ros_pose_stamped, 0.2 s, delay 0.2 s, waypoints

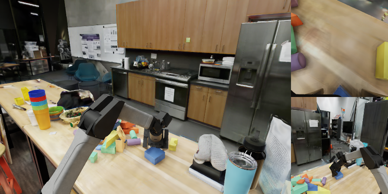R 516 -117 21, 61 24 -76, 36 -93 -1, 74. Camera -136 -382 556, 85 42 -33, 45 -89 1
pose: {position: {x: 0.5160, y: -0.1175, z: 0.0210}, orientation: {x: -0.921, y: -0.169, z: -0.343, w: 0.069}}
gripper: {position: 0.0740}

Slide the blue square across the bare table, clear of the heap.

pose: {position: {x: 0.4794, y: -0.1289, z: 0.0271}, orientation: {x: -0.904, y: -0.259, z: -0.326, w: 0.095}}
